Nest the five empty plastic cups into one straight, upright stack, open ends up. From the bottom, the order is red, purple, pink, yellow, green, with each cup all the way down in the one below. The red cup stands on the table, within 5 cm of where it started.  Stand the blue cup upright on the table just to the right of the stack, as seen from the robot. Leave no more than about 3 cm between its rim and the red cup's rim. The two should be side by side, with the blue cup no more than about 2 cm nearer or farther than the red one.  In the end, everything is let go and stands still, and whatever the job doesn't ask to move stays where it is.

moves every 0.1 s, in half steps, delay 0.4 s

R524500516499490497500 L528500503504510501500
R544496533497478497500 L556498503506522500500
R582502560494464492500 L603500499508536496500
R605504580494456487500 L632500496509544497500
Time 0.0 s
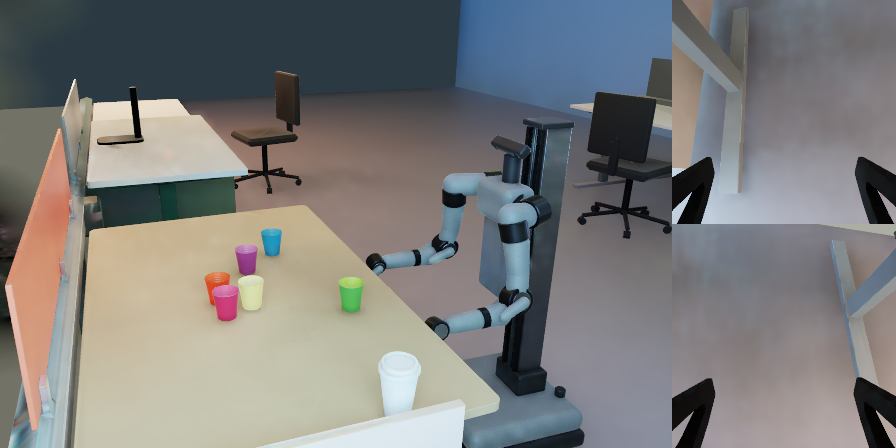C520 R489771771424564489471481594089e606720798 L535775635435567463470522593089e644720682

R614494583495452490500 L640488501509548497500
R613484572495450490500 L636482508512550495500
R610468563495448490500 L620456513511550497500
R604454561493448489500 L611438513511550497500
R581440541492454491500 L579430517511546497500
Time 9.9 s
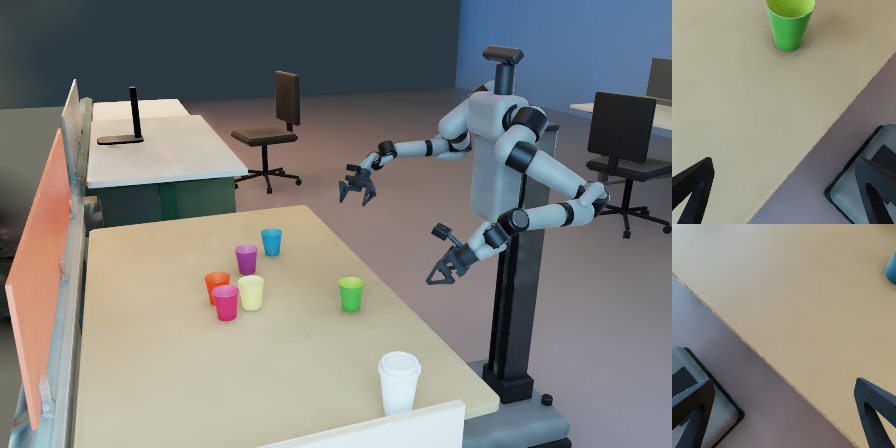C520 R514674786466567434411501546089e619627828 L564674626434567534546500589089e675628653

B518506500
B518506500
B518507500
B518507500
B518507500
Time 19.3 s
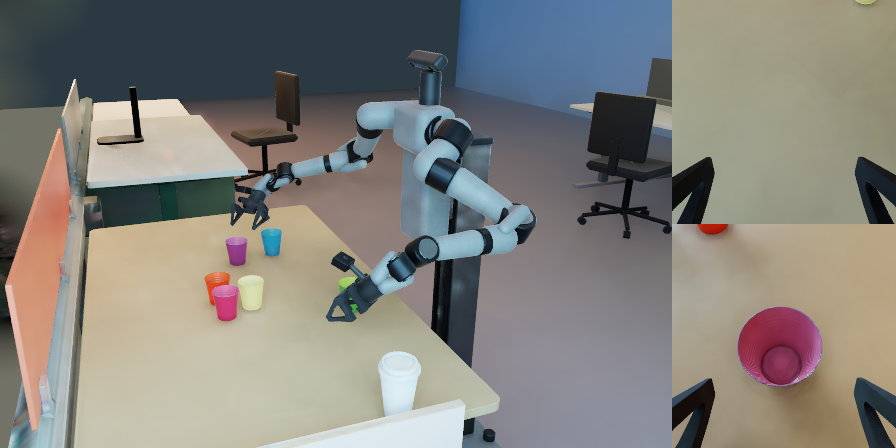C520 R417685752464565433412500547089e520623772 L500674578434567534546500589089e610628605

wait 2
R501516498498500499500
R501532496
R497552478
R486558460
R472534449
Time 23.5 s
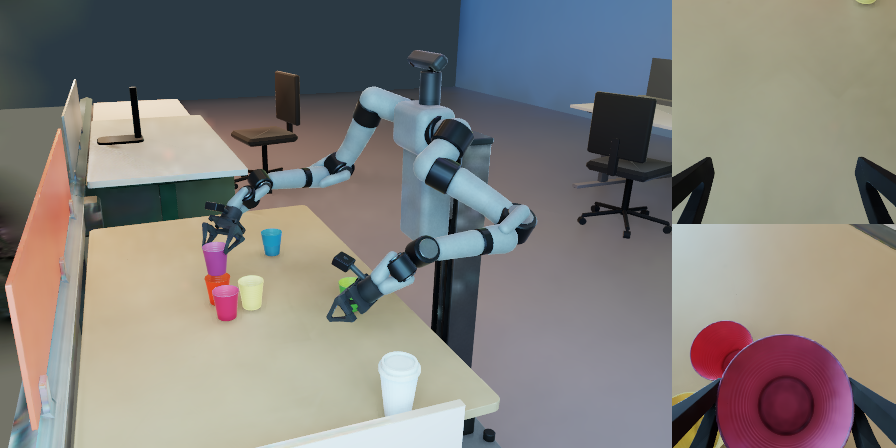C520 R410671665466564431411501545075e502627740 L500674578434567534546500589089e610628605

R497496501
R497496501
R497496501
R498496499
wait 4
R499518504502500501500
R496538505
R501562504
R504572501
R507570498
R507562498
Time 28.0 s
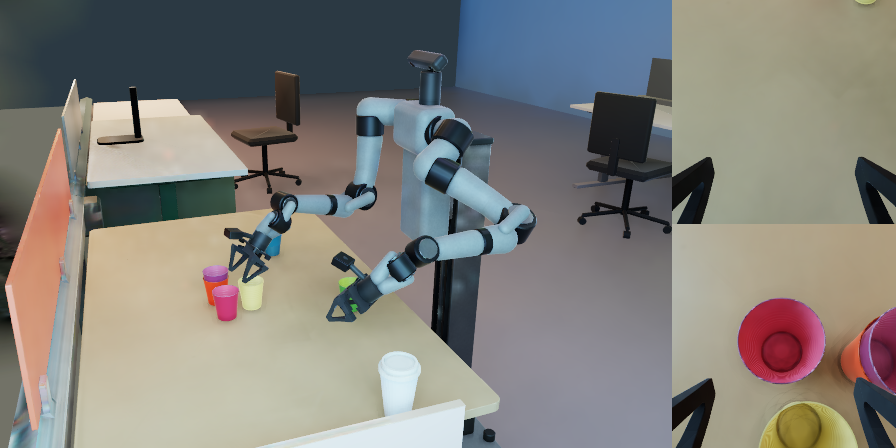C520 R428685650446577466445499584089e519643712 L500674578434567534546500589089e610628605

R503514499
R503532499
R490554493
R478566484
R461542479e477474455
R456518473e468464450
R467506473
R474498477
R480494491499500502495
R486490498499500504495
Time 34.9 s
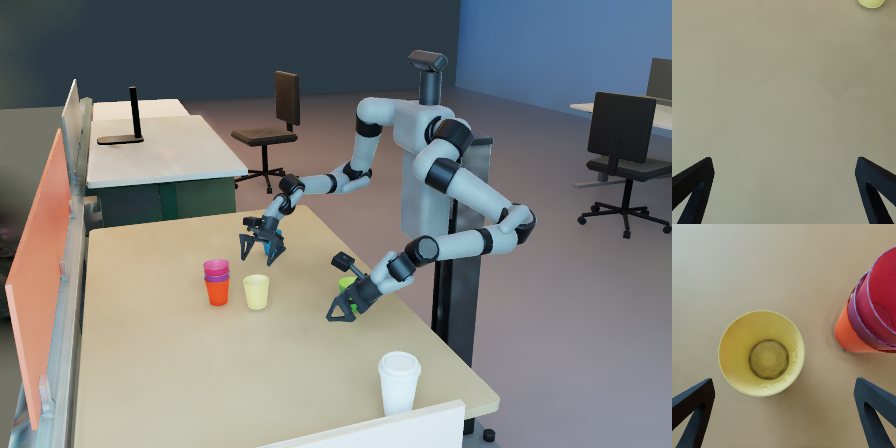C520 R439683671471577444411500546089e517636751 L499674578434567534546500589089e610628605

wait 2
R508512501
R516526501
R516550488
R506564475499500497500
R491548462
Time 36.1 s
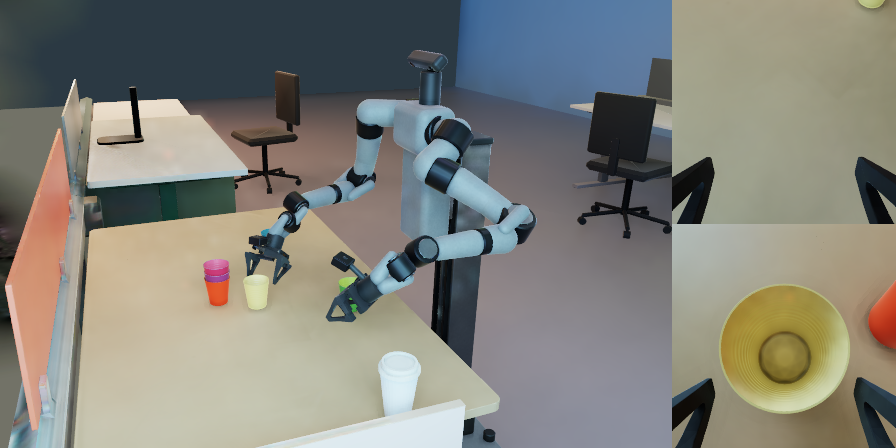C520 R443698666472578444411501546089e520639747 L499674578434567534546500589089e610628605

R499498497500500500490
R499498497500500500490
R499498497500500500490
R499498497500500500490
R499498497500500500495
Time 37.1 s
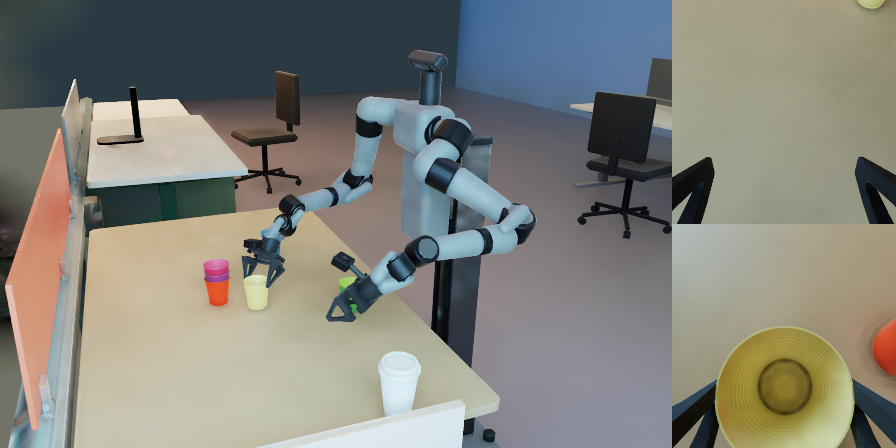C520 R440697661471577443411501546075e518640742 L499674578434567534546500589089e610628605

R484378505
R468380509
R445394514
R428404515
R405432522
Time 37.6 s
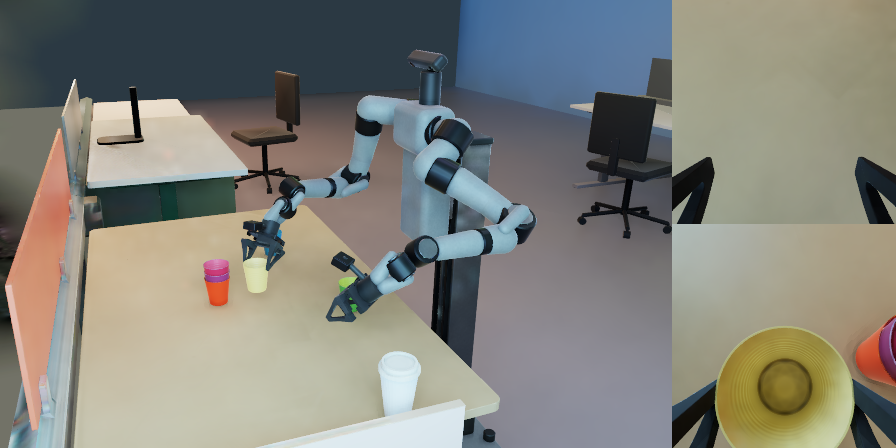C520 R441682660471577443411500546075e516637744 L499674578434567534546500589089e610628605

R396452523
R406480518
R422492509
R457512503
R487524500
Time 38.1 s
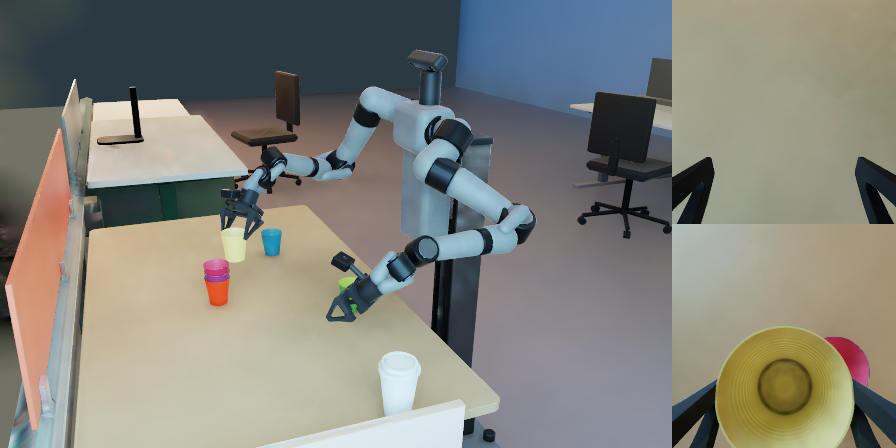C520 R422660665471578444411500546075e502625743 L499674578434567534546500589089e610628605

R501514496
R504508499
R504502501
hold
hold
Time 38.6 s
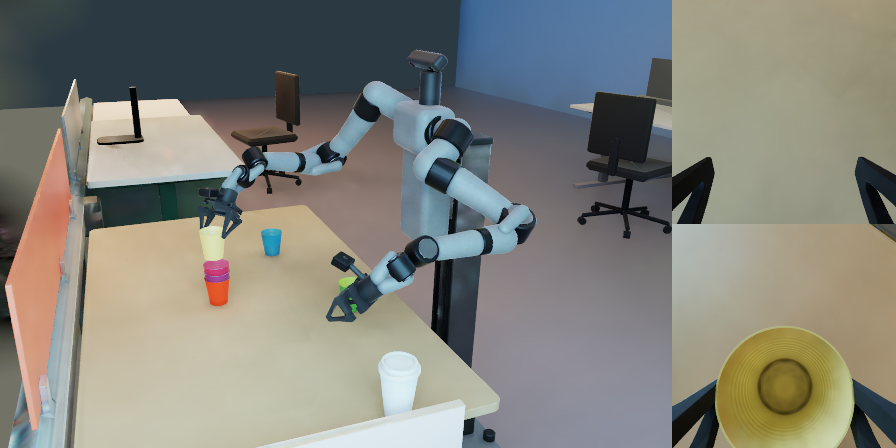C520 R409660667470577444411499546075e496618739 L499674578434567534546500589089e610628605

R506520502
R508540502
R508560502
R506570502
R502564501
R503556499
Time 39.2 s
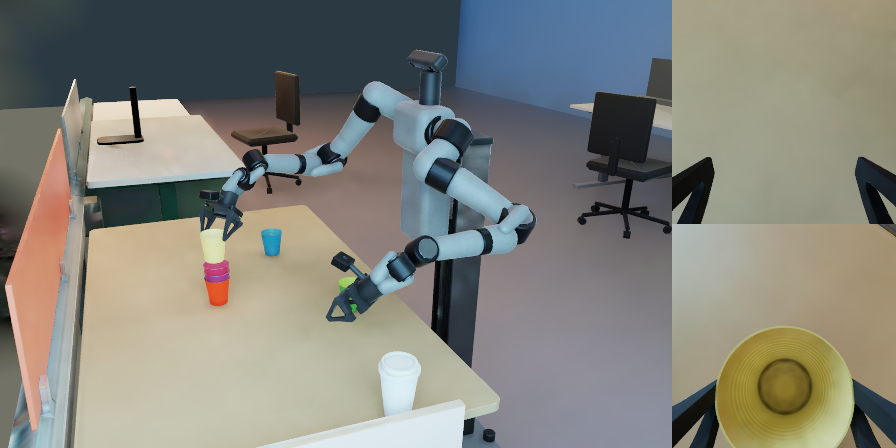C520 R410663667470577443411499546075e496619739 L499674578434567534546500589089e610628605

R501540498
R501530496
R501514498500500500516
R501504498500500500516
R498498499500500500511
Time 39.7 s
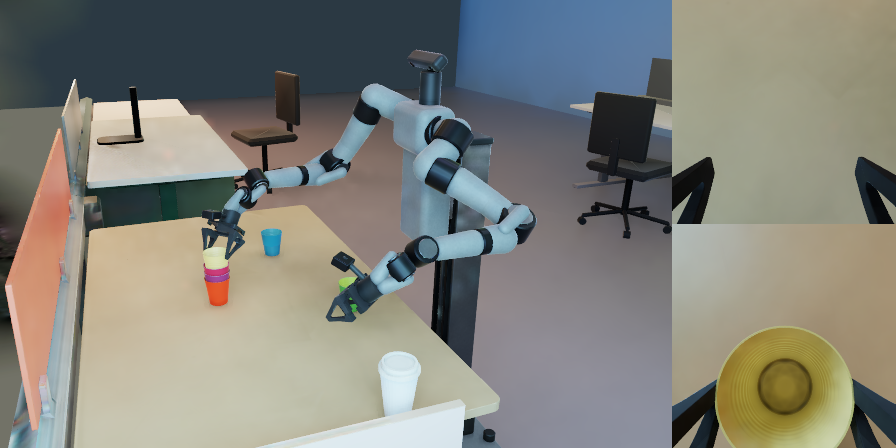C520 R410677667471577443411500546075e499624737 L499674578434567534546500589089e610628605

hold
hold
hold
hold
R501468498
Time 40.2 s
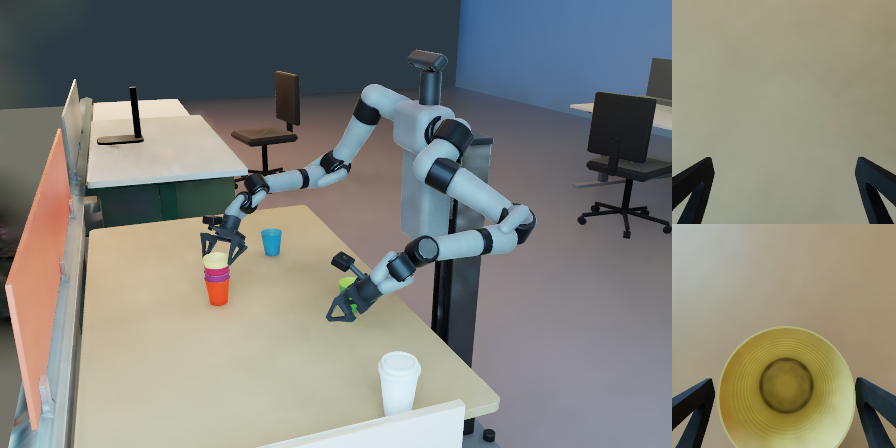C520 R410681667471577443411501546089e499625736 L499674578434567534546500589089e610628605

R500438500
R520404498497490501500
R537388503496480501500
R585432508496476501500
R622482512496476499500
R649530512496476494500
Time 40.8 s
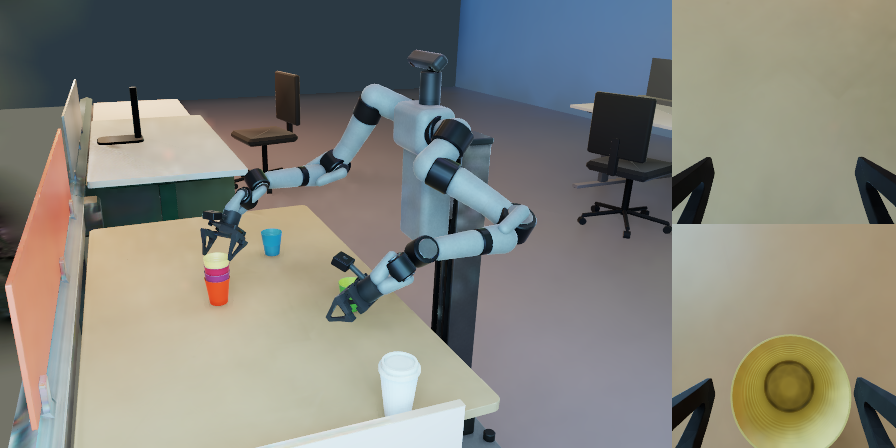C520 R411677666471577443411501546089e499624736 L499674578434567534546500589089e610628605

R649550520498478493500
R642542514497476497500
R638532509494476498500
R637536510494476498500
R639540511496476499500
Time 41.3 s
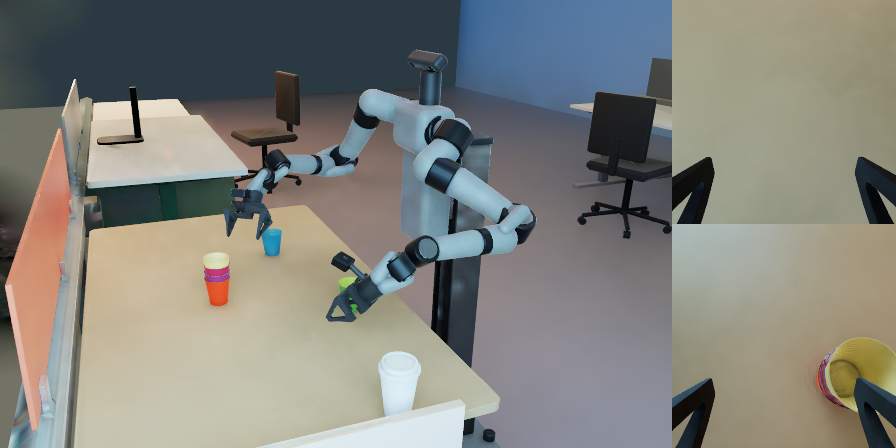C520 R435662666483572433403501525089e507624755 L500674578434567534546500589089e610628605

R637542510496476499500e546468559
R636540508496476499500e535458553
R637544510497476497500
R637544510496476499500
R621542509496480499500
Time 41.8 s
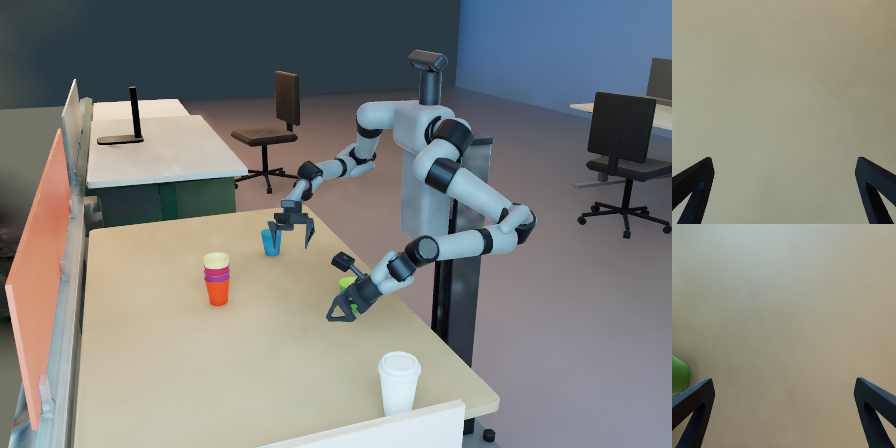C520 R469670667498569427400501503089e523625770 L499674578434567534546500589089e610628605

R605536506496482499500e507470519
R570526504498488499500e493472510
R539522508499492502500
R499510508500496506500
R503502503
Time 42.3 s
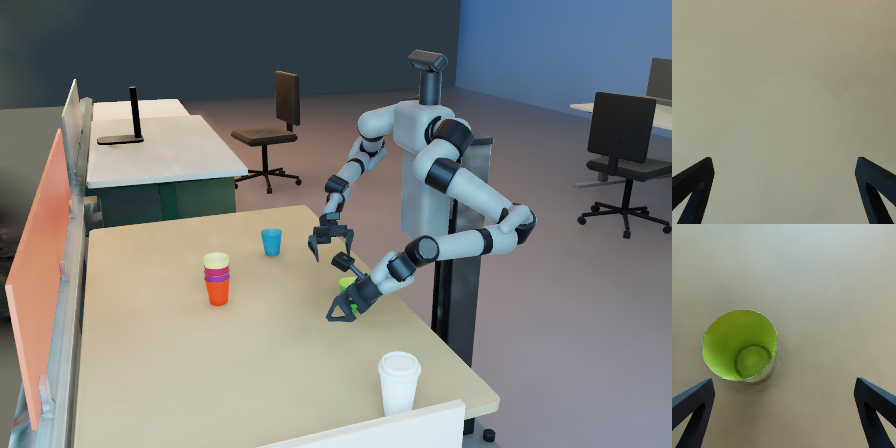C520 R498680668512566426401501485089e531619779 L499674578434567534546500589089e610628605

R501502503
R503502503
R503502503
hold
hold
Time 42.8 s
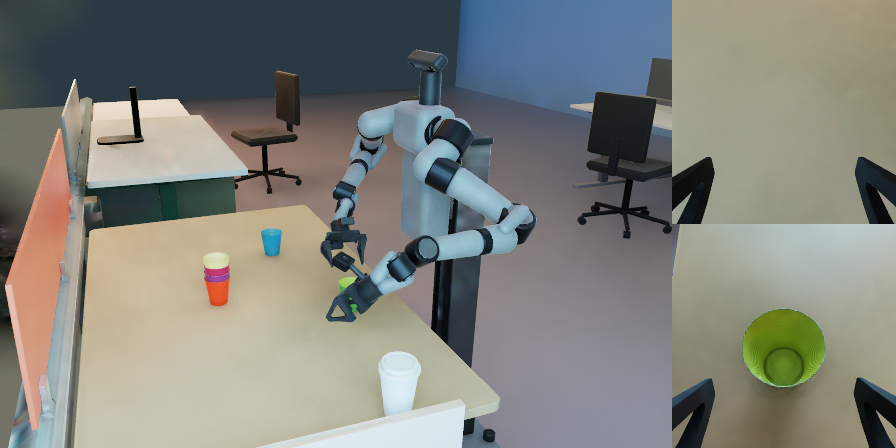C520 R508684668517564425402500478089e531617780 L499674578434567534546500589089e610628605

R502516501
R503534499503500499500
R506552481
R513556460e509552459
R516538444e501548456
R509514440
R487490448498504506500
R495494465
R499500485502502501495
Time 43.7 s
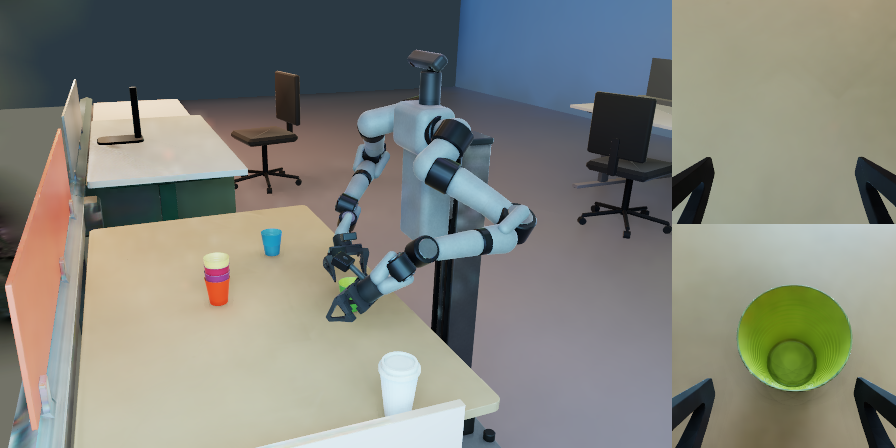C520 R512696665520565427403503477089e533624775 L499674578434567534546500589089e610628605

R493500496502502501495
R492498499499502502490
R494498500500502500490
R494498500502502501490
R494498500500502500490
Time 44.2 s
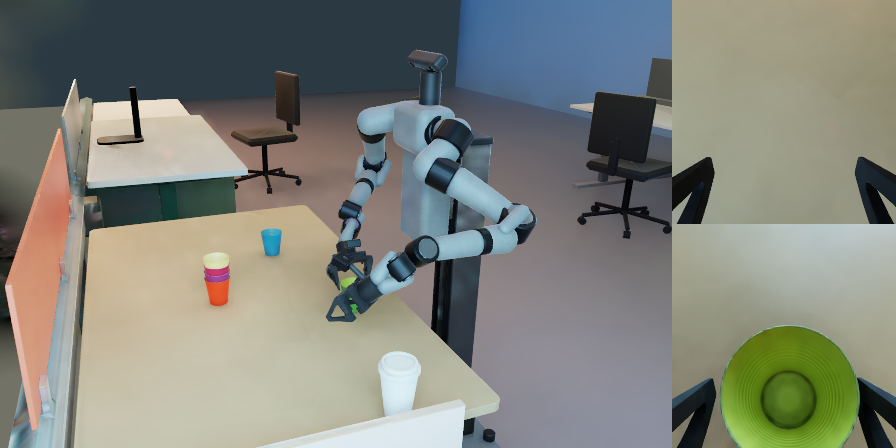C520 R513697656519565426403502477086e534631769 L499674578434567534546500589089e610628605

R494496498499502502495
R498496499500500500495
R498468499500500500495
R498440499500500500505
R473402500497508501500e459452523
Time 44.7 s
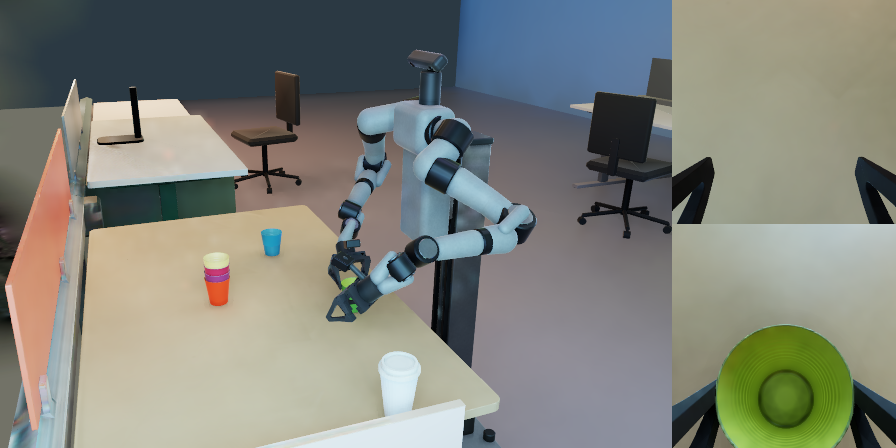C520 R513697656518565426403502477076e533631769 L499674578434567534546500589089e610628605

R453390504500514500500e448440523
R419398510501518503500
R398410511501522503500
R386430514501524503500
R388434510499522502500e450454499
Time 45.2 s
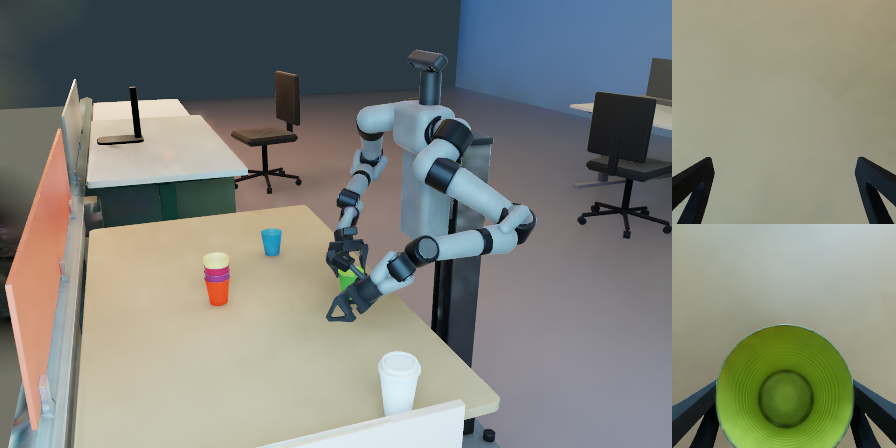C520 R509684656515565425402502482075e529626771 L499674578434567534546500589089e610628605

R381444510499522502500e446454493
R372448514501522503500
R369454515501524503500
R375458508498524499500
R374460506498524499500
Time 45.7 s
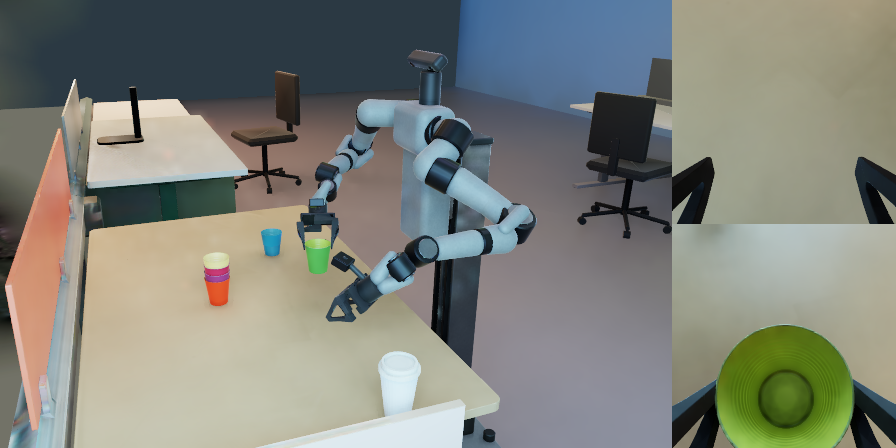C520 R483665658500565424400501501075e519617772 L499674578434567534546500589089e610628605

R374462508498522499500e459490464
R376464507498522499500e458490459
R372466507497522501500
R372472505497522501500
R375480504498520499500
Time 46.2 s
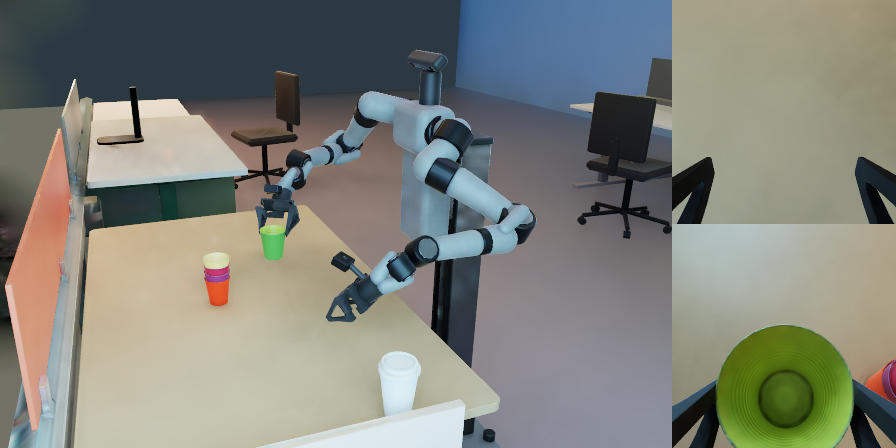C520 R454657663484566427402500521075e510614768 L499674578434567534546500589089e610628605

R389492504498516499500
R405498501497512501500
R451514495
R484524491
R503516490
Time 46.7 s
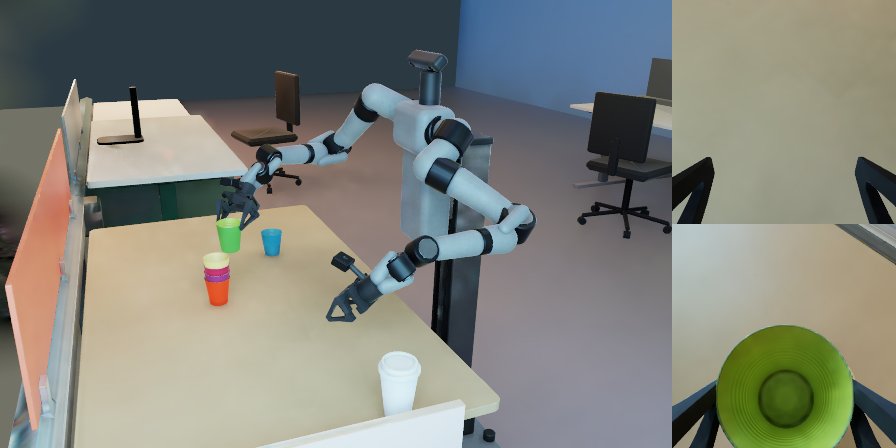C520 R419653667468566432409500542075e500613755 L499674578434567534546500589089e610628605

R503508497
R505504497
R503502497
R503502497
R503502497
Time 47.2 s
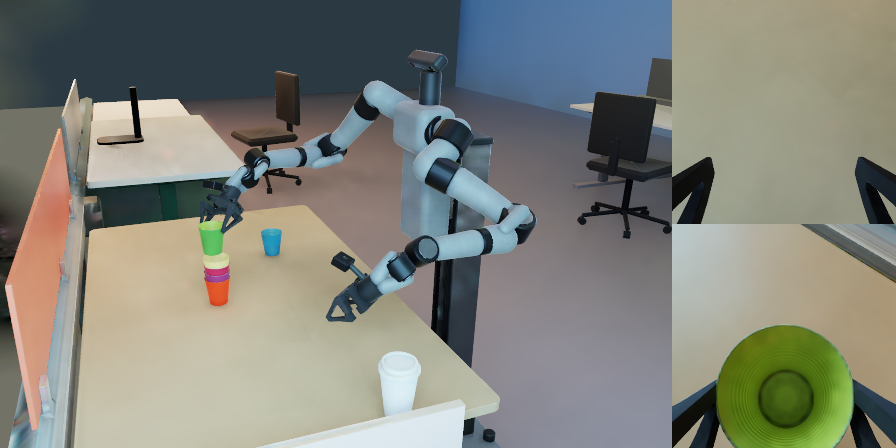C520 R409656667464565433412499547075e496613749 L499674578434567534546500589089e610628605

R503500497
R503502499
hold
hold
hold
hold
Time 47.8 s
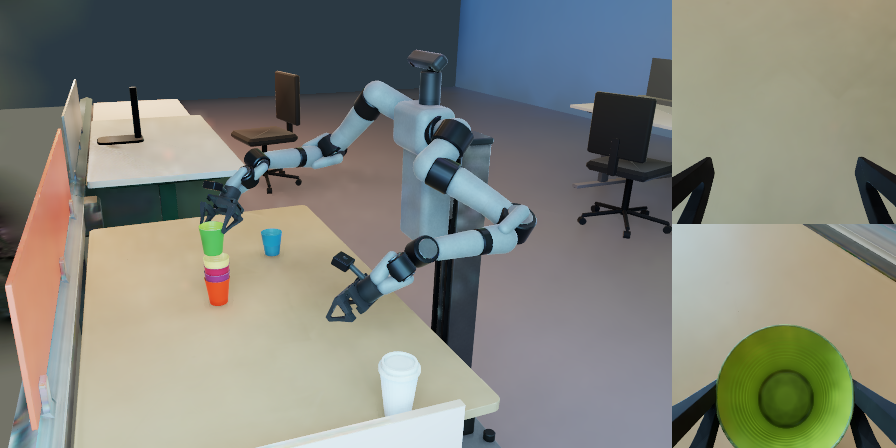C520 R409656667465565433411500546075e496613748 L499674578434567534546500589089e610628605

hold
R506516500
R512536502
R511560504
R505570504
R501562503
R501552498
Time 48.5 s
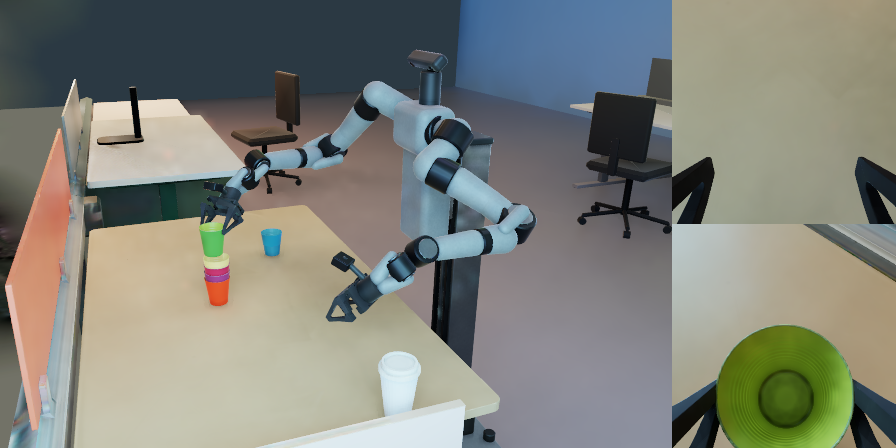C520 R410658666465565432411500545075e497614748 L499674578434567534546500589089e610628605

R501536498
R501528498
R501510498500500500515
R501502498500500500515
R501498498500500500511
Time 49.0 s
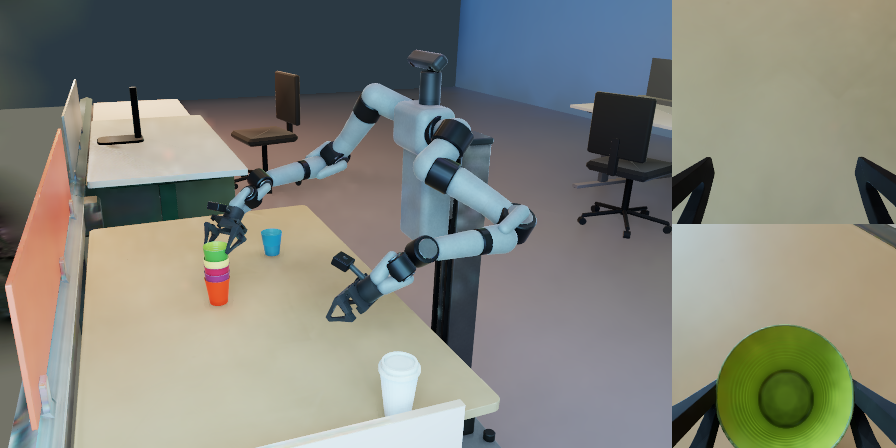C520 R411672667465565433411500546075e499619746 L499674578434567534546500589089e610628605

hold
hold
hold
hold
R501470504
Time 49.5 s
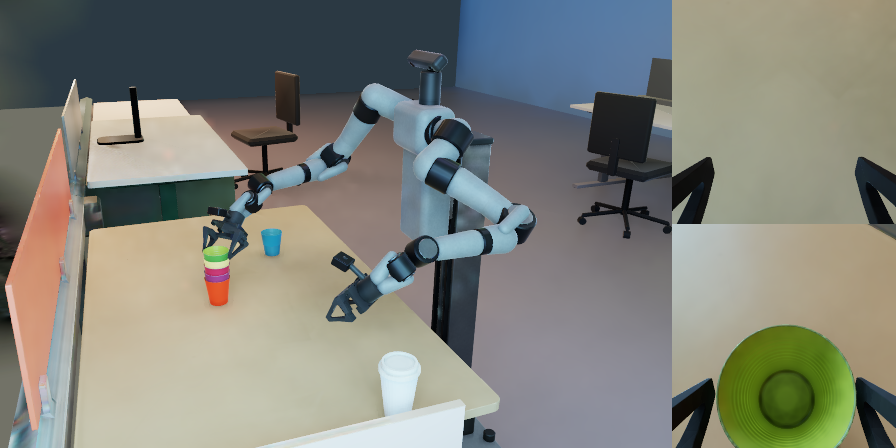C520 R411676667465565433411500546089e499620745 L499674578434567534546500589089e610628605

R501444509
R514442555
R524456602
R527484639504506501500
R538516643505504497500
R542522636
R540512629
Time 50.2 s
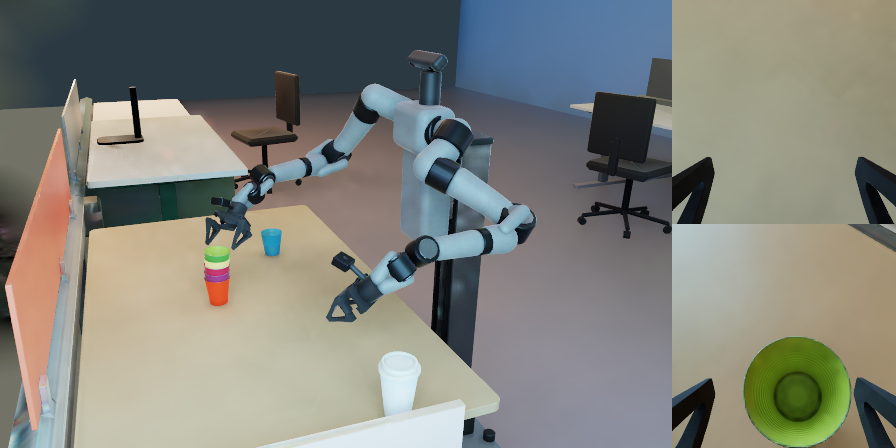C520 R414668667467564430410501543089e500618749 L500674578434567534546500589089e610628605

R541512627e556458573
R543520626e552452565
R549530621
R551532620502500494500
R549528621
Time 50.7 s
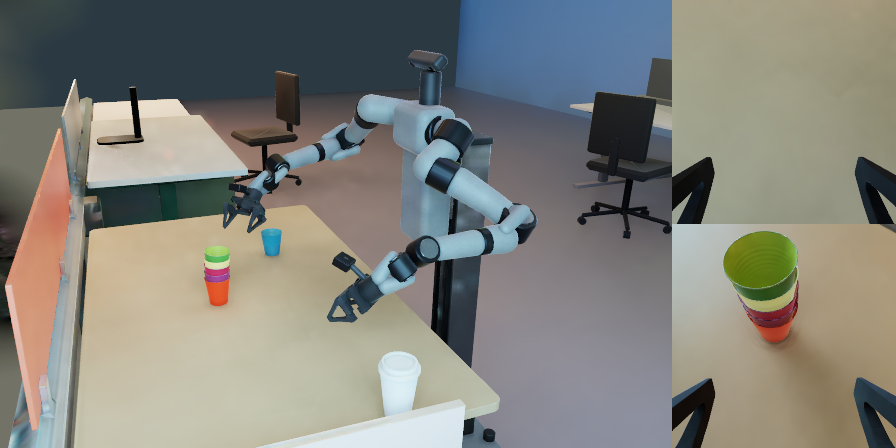C520 R422667702465564432411499545089e513609774 L500674577434567534545500589089e610628605

R544526624
R541532631508500496500
R541530627507500498500
R536528621
R534526616
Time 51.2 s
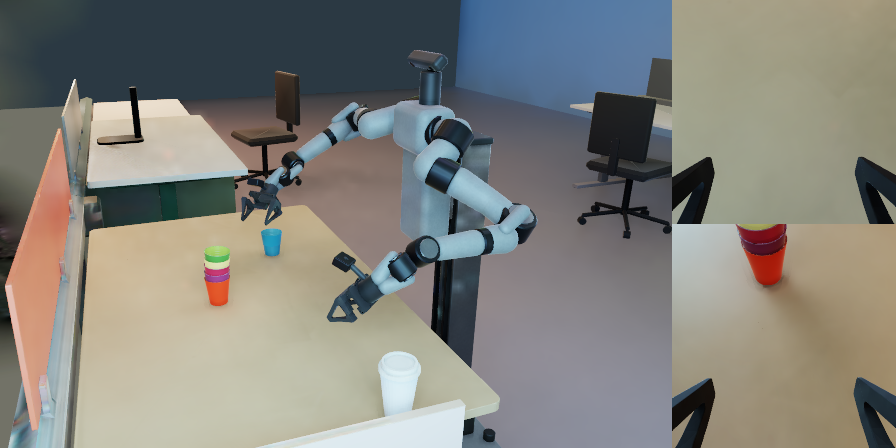C520 R432672730465563430411500545089e521594786 L500674577434567534545500589089e610628605

R528526602
R525524586
R516522554
R510520535
R503508511
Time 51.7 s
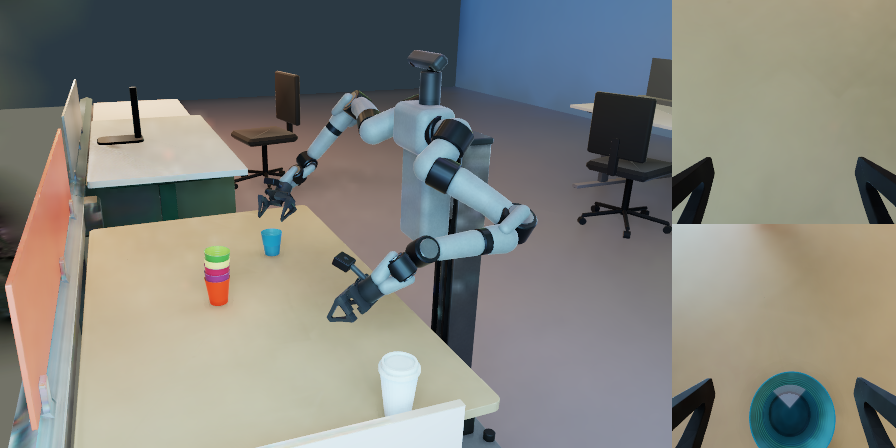C520 R442680761466566433410499545089e519584786 L500674577434567534545500589089e610628605

R497498503
R494492498
R494492500
R494492500
R494492500
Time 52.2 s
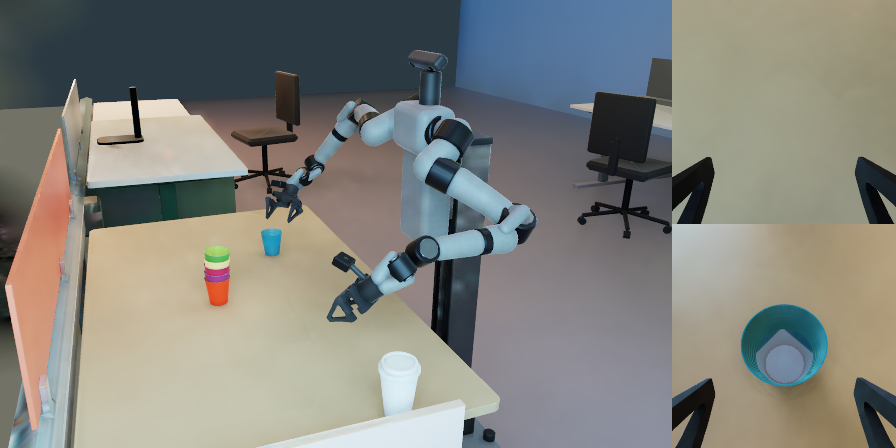C520 R446685772466566433411501546089e521591787 L500674578434567534545500589089e610628605

R496494501
R498494499
R498496499
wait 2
R498514499
R501532498
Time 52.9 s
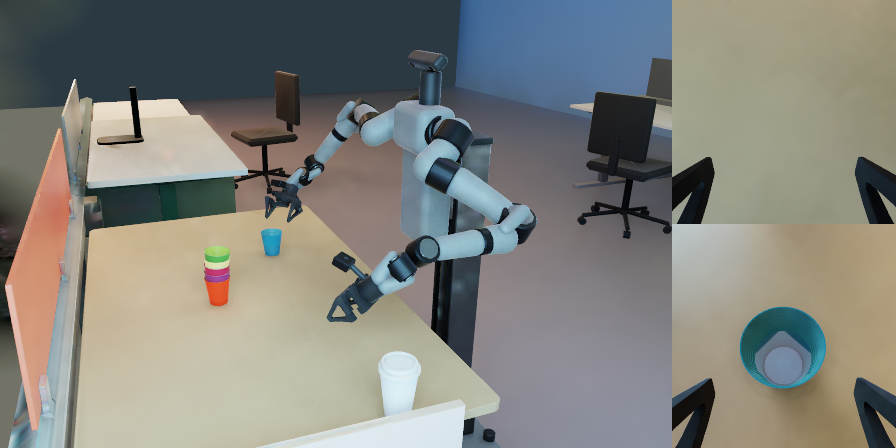C520 R446685772466565433411500545089e522591787 L500674578434567534545500589089e610628605

R499554483
R502570469497502495500
R492550453495504496500
R476520450
R469494460
R470488469
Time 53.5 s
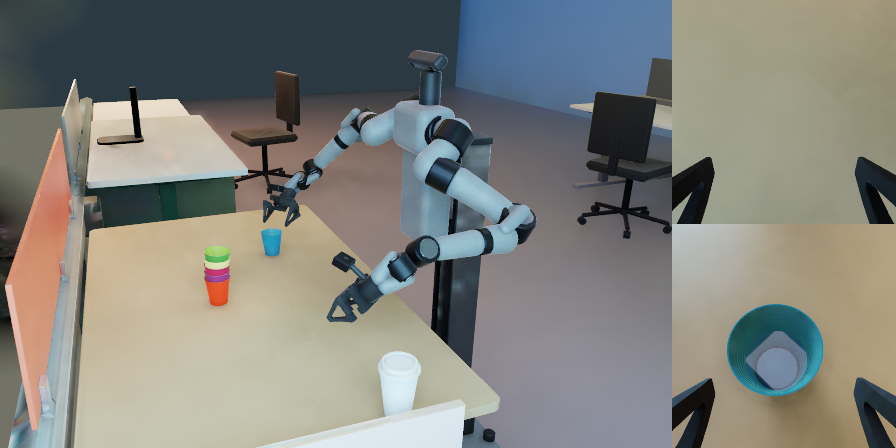C520 R444691770466566433410499544089e525599787 L500674578434567534545500589089e610628605

R488496486499500502495
R499502491500500500495
R501504496501500498490
R501502498501500498490
R501502498500500500490
